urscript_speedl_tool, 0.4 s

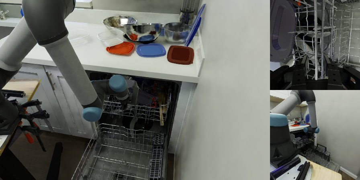R -56 734 746, 8 89 44, -19 45 -87, 30. Camera 521, 0 65 76, 100 1 0

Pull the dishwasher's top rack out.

speedl(in_tool([-0.001, 0.014, 0.019, 0.00, 0.00, 0.00]), a=5)
rq_move(166)
